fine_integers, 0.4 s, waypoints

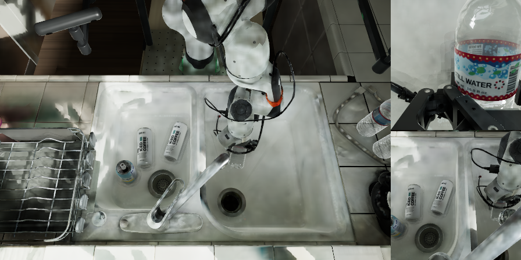R 333 193 -230, 1 12 -99, 22 97 12, 62. Camera 736 23 839, -41 -2 -91, -5 100 0
33275,19257,-23000,-3413,-31124,-1909,6172

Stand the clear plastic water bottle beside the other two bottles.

32980,19443,-21568,-3342,-30988,-1911,5536
